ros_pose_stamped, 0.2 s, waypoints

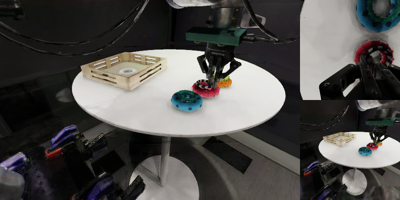R 618 -119 46, -1 1 -100, -2 100 1, 11. Camera 163 -321 262, 56 65 -52, 75 -67 -2
pose: {position: {x: 0.6183, y: -0.1188, z: 0.0461}, orientation: {x: 0.012, y: -1.000, z: -0.004, w: 0.006}}
gripper: {position: 0.0106}

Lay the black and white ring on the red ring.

pose: {position: {x: 0.6279, y: -0.1213, z: 0.0482}, orientation: {x: 0.004, y: -1.000, z: 0.001, w: 0.000}}
gripper: {position: 0.0000}
